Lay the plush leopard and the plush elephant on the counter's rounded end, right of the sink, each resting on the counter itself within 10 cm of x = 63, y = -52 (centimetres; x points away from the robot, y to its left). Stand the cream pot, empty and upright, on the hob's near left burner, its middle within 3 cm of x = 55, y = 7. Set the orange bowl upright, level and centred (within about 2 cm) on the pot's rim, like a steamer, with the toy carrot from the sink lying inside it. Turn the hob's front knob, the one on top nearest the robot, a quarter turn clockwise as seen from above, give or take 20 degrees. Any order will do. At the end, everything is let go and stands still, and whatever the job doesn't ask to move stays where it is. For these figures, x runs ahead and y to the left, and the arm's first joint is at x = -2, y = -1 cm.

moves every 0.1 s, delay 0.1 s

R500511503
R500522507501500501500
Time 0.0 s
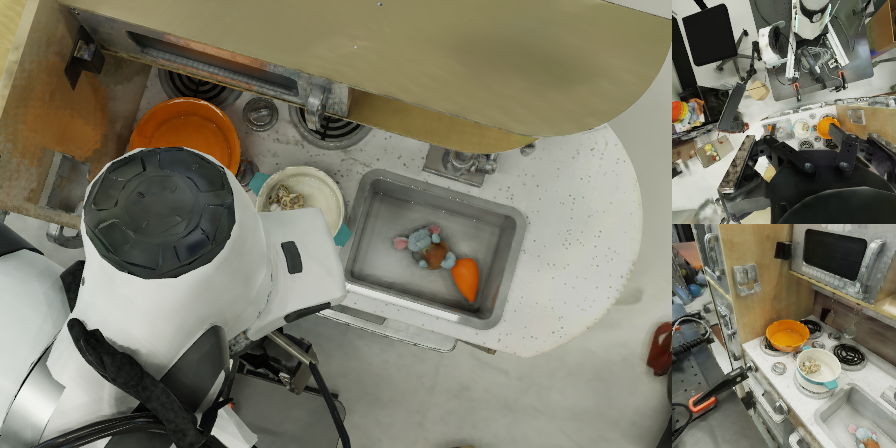C586 R475690238498597475412510547087e413618154

R500541513503499501500
R500555517504499502500
R499569520505499503493
R499576522506499503493
R499580523506499504492
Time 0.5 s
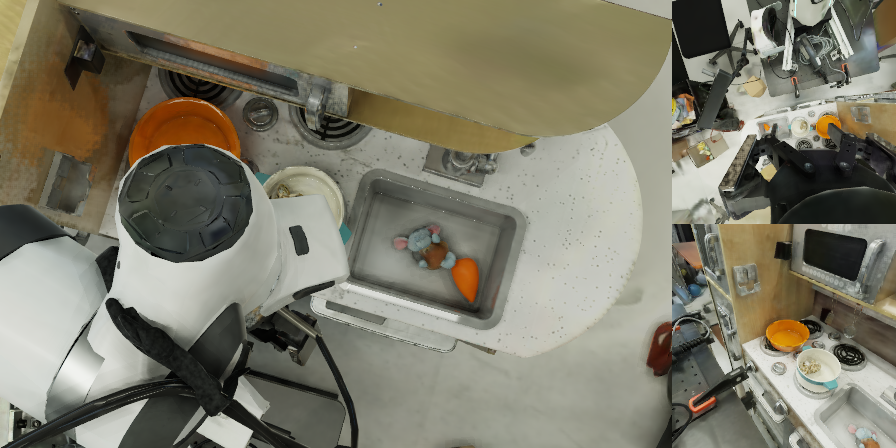C586 R475709245497598479412507546080e415619159

R499581523506498504500
R499581524506498504494
R500580524506498504500
R500580525507498503493
R500580525507498503500
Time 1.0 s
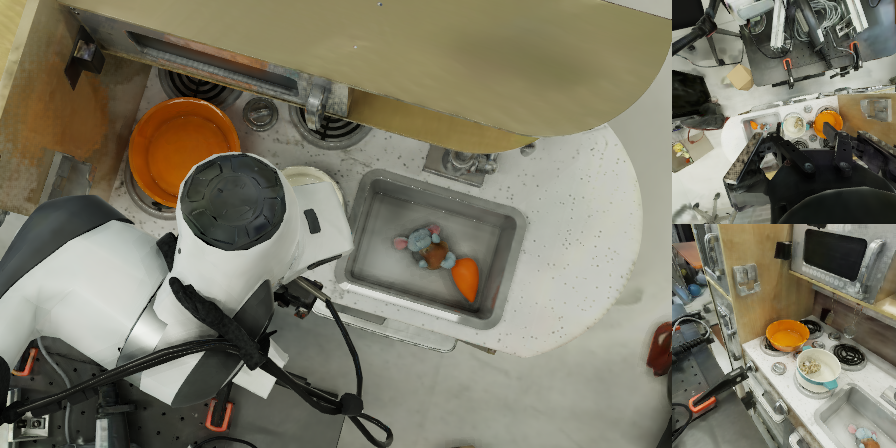C586 R475740253493599486411500545072e421622171

R501579525506498503494
R500579526506498503500
R501577527506498503493
R501575528506498503500
R504572529506497503494
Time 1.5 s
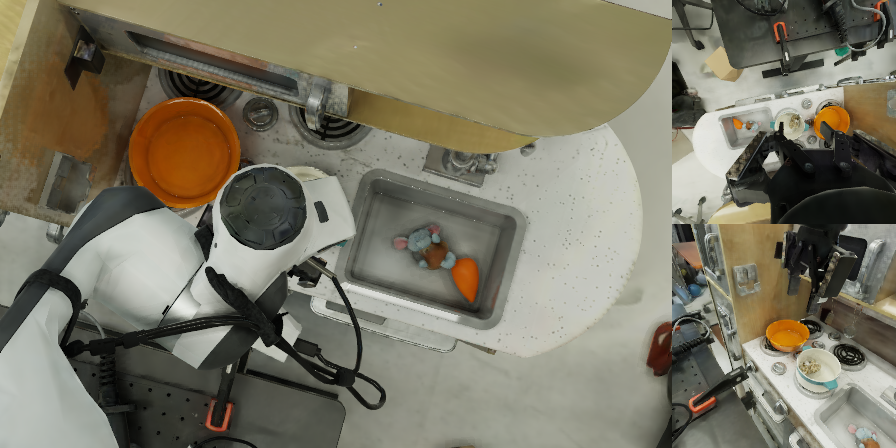C586 R474770261490599493410494543063e430631188

R507569531507497503500
R510567533508498503492
R512566534508498504500
R513562534508498504493
R514559535508498504500
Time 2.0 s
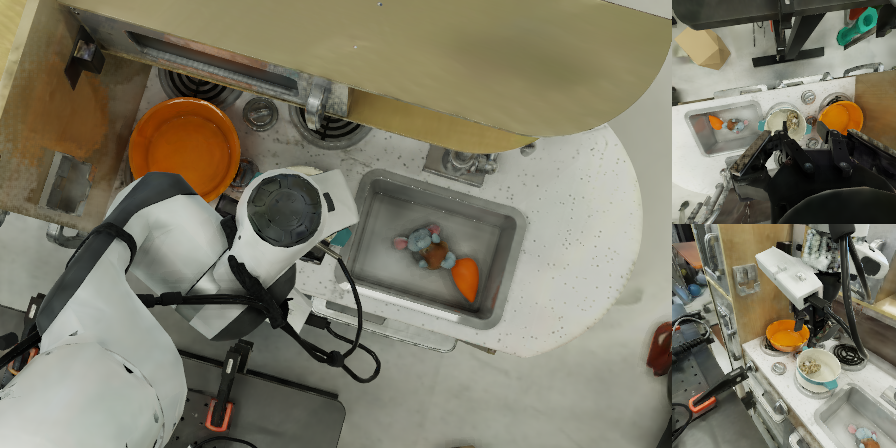C586 R475795270486599500409488540055e439644202

R513547531507498503495
R511537527506499502500
R508522521505499501500
R505510516504499501500
R503502512503499501500
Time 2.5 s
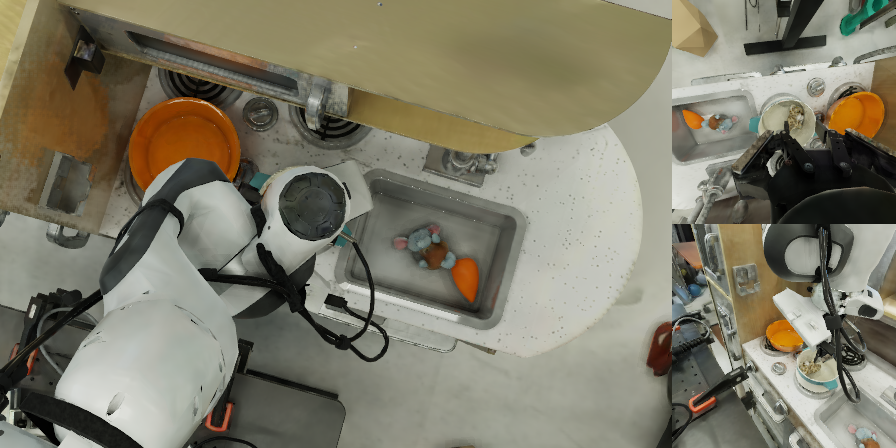C586 R478808276484599504409484538050e446656209

R502499509
R502498507
R501499505
R501500503
R501501502
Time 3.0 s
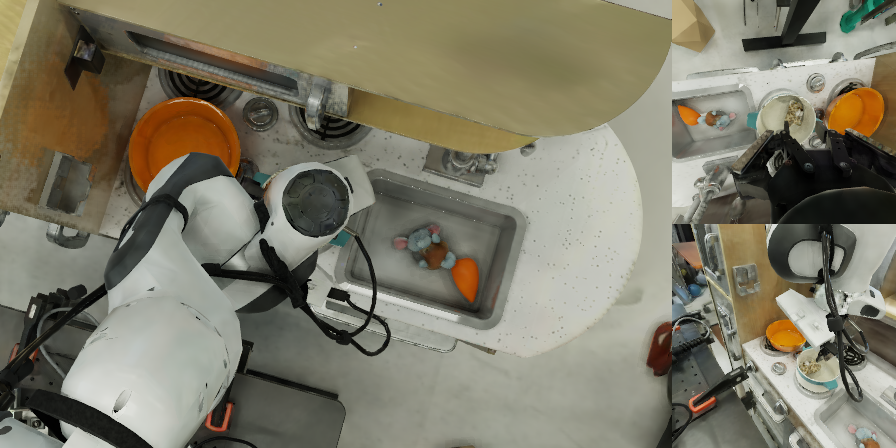C586 R478808278484599506409483537050e447657209

hold
hold
hold
hold
hold
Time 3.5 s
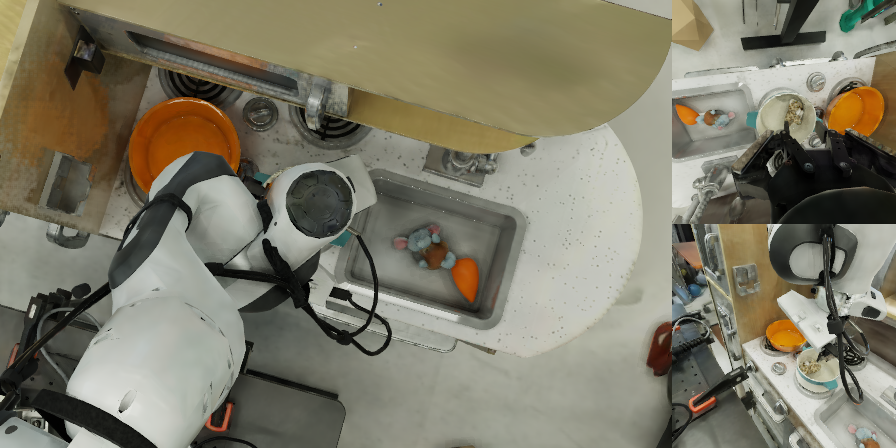C586 R478808279483598506409482537050e448659209

hold
R502508500500499500500
R505517501500497500500
R505529501
R504538501
R503541501
R503541502
R503534503
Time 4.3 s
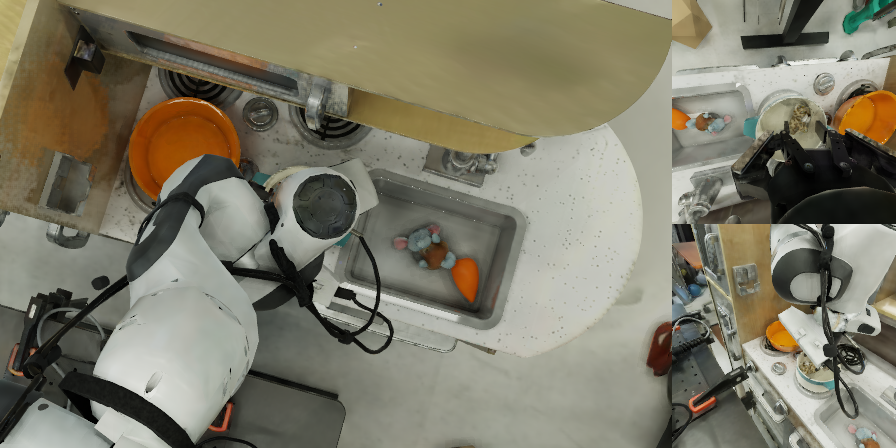C586 R479820278482598505408482535050e450666212

R504527504
R504516505
R504507504
R503502504
R502500503
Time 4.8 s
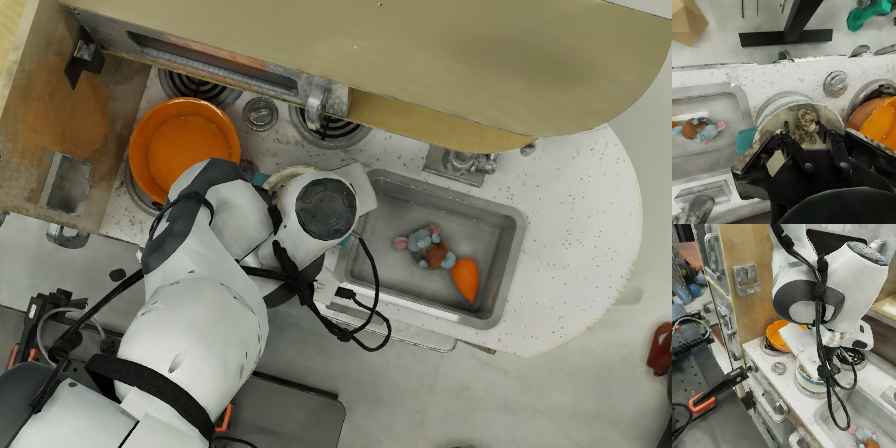C586 R479827278482598505408482535050e452672214

R502500502500500499494
R501500500500500499494
hold
hold
hold
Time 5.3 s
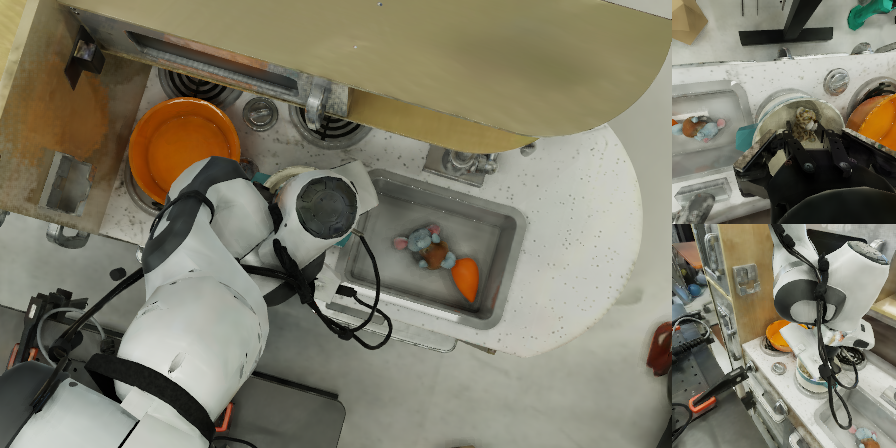C586 R479827279483598506408482535044e452672214

hold
hold
hold
hold
hold
R500500499500500500495
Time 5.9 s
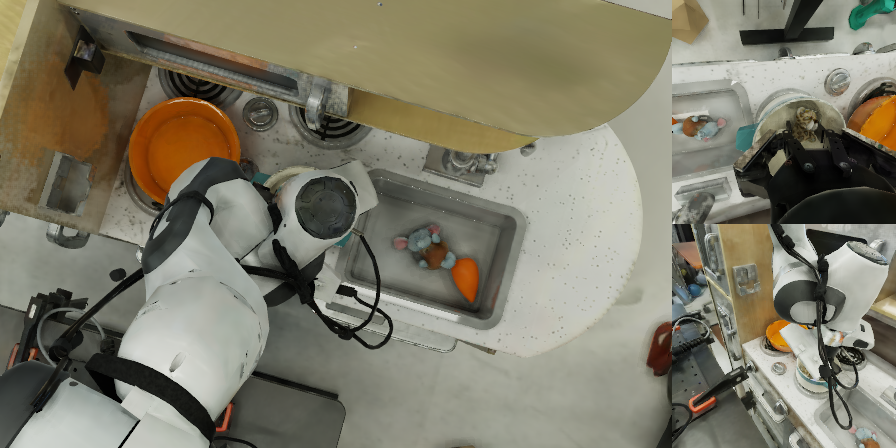C586 R480827279483598506408482534044e452672214

R500500499500500500495
R500500499500501500491
R500500499500501500495
R500500499500500500489
R500500499500500500492
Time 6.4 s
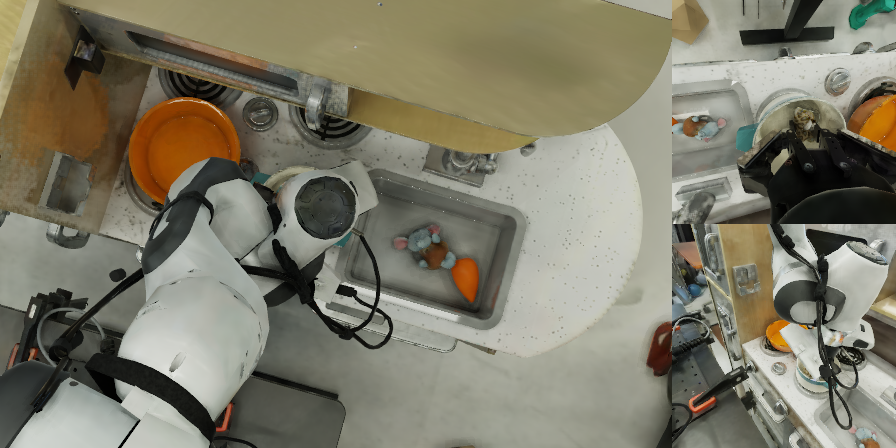C586 R480827279483598506408482535031e452672214

R500500499500500500494
hold
hold
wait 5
R499499500500500500470
hold
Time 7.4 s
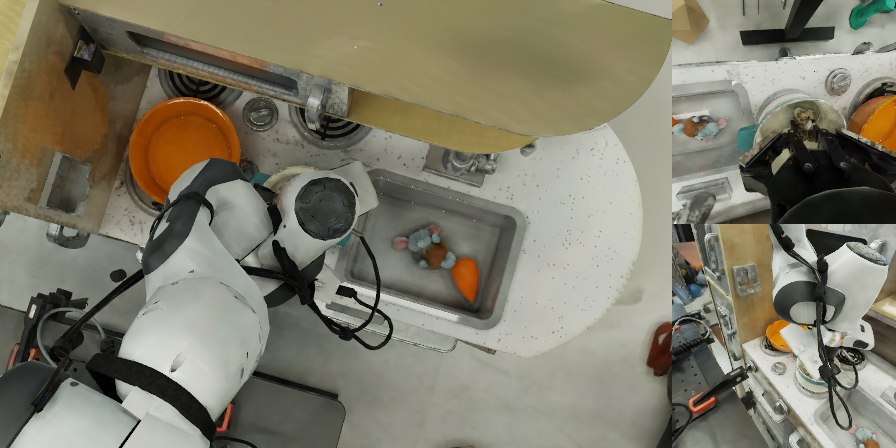C586 R480827279483598506408482535030e452672214

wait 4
R499487500
R499475500
R500453500
R500434499
R517427490499505497490
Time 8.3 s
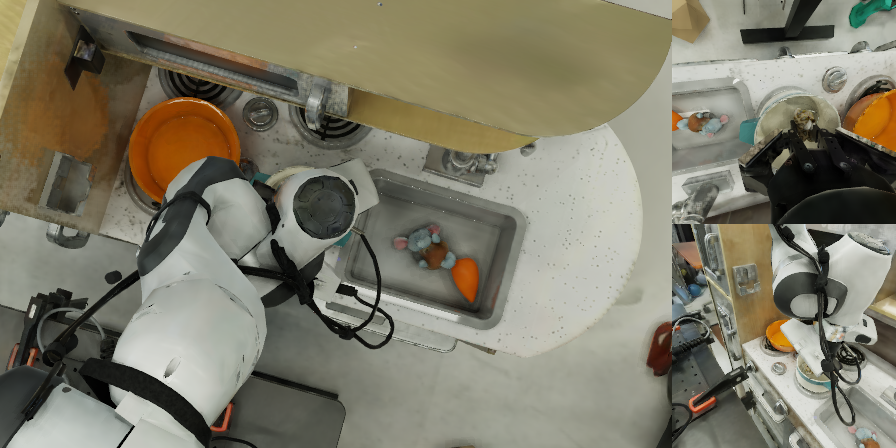C586 R481820280485599508408483535030e451667212

R533427480498509494490
R554449468498515489490
R567471461498518486490
R575491461499521484490
R578503464501521482490
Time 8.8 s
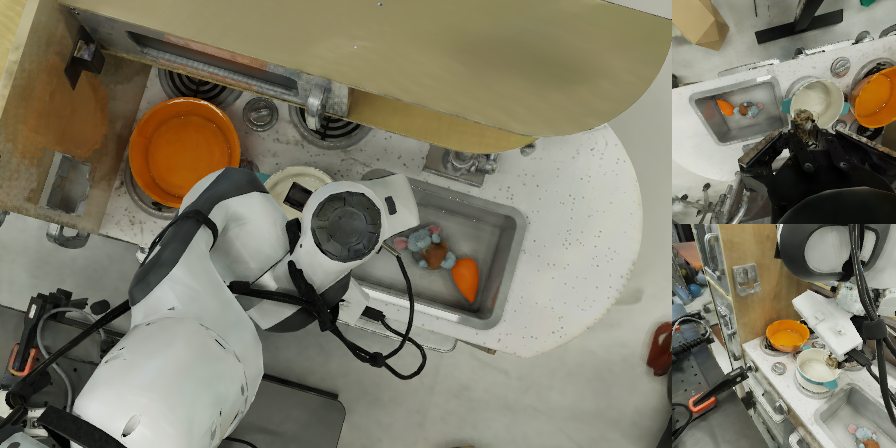C586 R502802272500600510414495551029e449656206

R580508470503521481490
R582511476504521481490
R585515486506521481490
R589517495507520482490
R584518508507517484490
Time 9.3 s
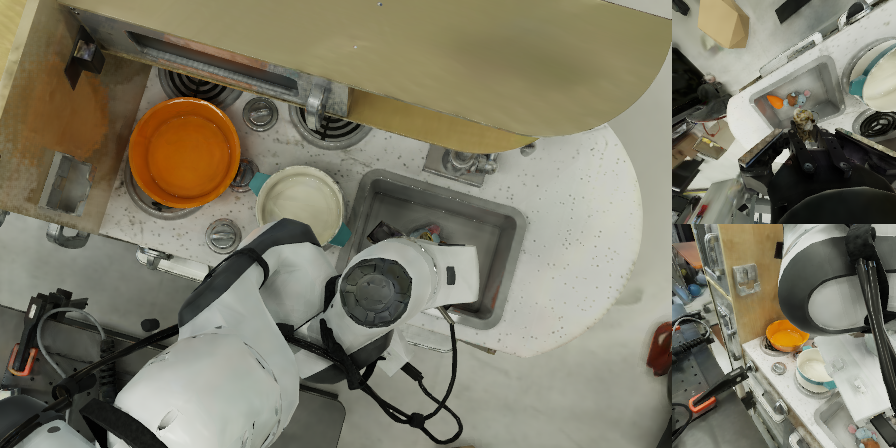C586 R532804260526596512433509573029e452662208

R579520517507515486490
R571520523507513487490
R567519526507511488490
R562518527506509489490
R559517527506508489490
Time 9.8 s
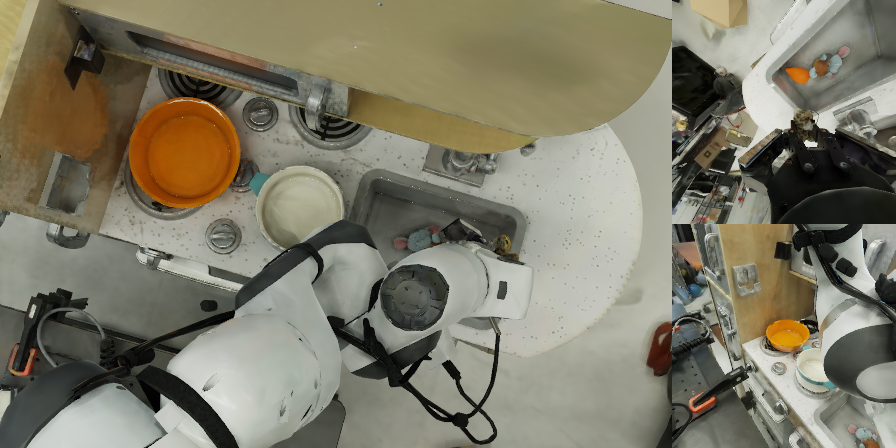C586 R555810262541590513448511585029e457679213

R554517526505507490490
R549518525505506491490
R543520524504505492490
R539521524504504493490
R534524523503503495490
